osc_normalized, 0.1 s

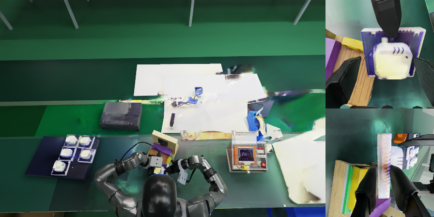R 205 -27 152, -13 78 -62, 10 63 77, 17. L 219 21 160, -8 -60 -79, -98 17 -4, 70. Camera -97 -6 1178, 57 0 -82, -1 -100 -1

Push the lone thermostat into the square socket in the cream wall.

[0.000, 0.000, 0.000, -0.003, -0.004, -0.003, 1.00, 0.000, 0.000, 0.000, 0.000, 0.000, 0.000, -0.75]
